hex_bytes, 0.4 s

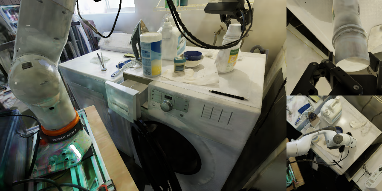R 432 150 721, 44 88 20, -41 0 91, 68. Camera 354, -4 57 82, 100 8 0

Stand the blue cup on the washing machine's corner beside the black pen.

8008008008027FE805009
